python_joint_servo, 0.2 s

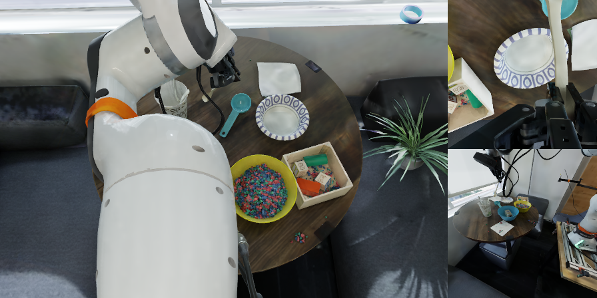R joints 5 27 0 -74 -27 109 108, 744 -28 247, 19 -40 -90, 97 -5 22, 10. Camera 275 -13 796, 46 1 -89, 1 -100 0
arm.servo_j([0.094, 0.466, 0.008, -1.298, -0.478, 1.897, 1.888])
arm.gripper.move(0.010)

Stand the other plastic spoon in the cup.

arm.servo_j([0.210, 0.548, -0.007, -1.183, -0.646, 1.817, 1.854])
arm.gripper.move(0.000)
